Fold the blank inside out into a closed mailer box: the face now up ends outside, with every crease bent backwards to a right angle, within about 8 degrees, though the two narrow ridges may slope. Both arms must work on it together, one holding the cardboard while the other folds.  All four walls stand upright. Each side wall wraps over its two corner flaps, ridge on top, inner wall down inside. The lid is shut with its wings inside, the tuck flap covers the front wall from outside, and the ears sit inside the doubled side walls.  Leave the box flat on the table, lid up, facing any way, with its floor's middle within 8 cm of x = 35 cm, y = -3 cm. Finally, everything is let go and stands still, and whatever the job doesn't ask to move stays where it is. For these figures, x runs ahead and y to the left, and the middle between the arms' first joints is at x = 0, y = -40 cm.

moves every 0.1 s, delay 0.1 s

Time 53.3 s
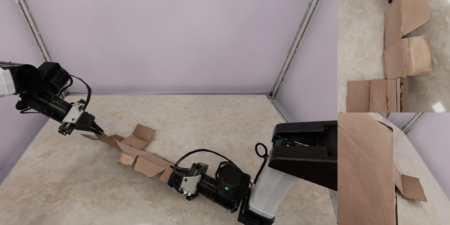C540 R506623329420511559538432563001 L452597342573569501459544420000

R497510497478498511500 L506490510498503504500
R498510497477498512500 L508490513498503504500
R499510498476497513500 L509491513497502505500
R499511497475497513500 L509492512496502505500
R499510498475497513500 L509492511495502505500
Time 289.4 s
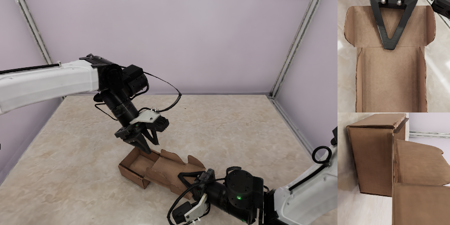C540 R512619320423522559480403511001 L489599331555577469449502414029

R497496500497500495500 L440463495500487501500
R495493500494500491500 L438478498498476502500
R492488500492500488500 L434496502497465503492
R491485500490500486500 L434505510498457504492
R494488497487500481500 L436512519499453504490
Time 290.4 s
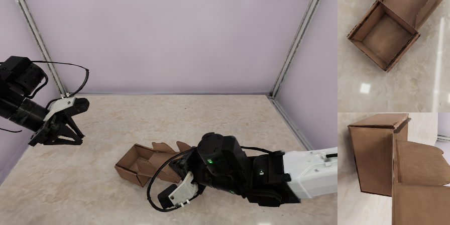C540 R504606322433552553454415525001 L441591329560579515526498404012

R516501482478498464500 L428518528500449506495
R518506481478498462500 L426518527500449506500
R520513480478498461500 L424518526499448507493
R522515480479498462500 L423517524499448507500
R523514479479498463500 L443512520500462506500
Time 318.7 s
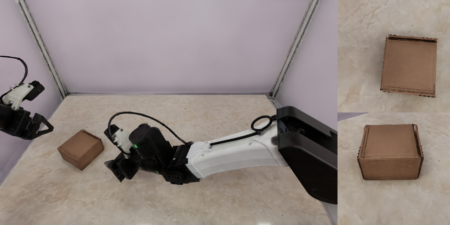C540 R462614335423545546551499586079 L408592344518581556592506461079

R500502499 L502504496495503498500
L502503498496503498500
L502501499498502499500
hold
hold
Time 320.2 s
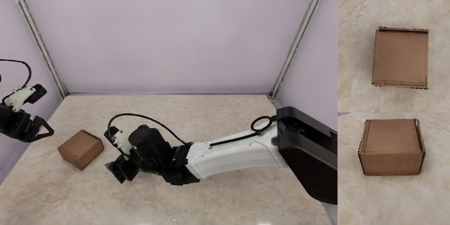C540 R462616335424546546551498586079 L409593342521583552591503458079

hold
hold
hold
hold
hold
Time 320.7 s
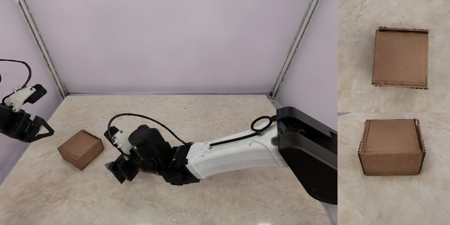C540 R462616335424546546551498586079 L409593342521583552591503458079

done
